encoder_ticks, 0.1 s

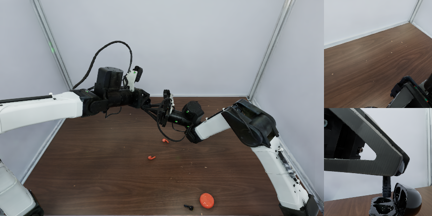R joints 40 137 80 76 -39 18, 379 63 201, 14 96 25, 99 -13 -8, 20. L joints -39 93 72 -2 3 -10, 388 70 263, 68 -62 -39, -60 -78 18, 15. Camera -169 2 654, 77 0 -63, 0 -100 0
2506,3602,2956,2912,1600,2250,20,1600,3110,2872,2023,2079,1930,15

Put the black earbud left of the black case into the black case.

2506,3602,2956,2913,1600,2250,8,1598,3127,2873,2015,2077,1931,12
